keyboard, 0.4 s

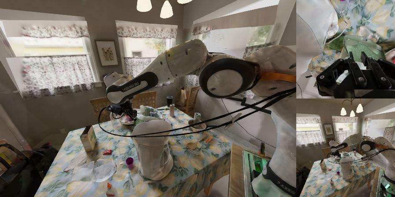R -130 376 578, 25 95 18, -78 9 62, 27. Camera 663, -2 36 93, 100 7 0

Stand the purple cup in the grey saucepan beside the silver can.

> a19 f23 s36 i3 q3 l3
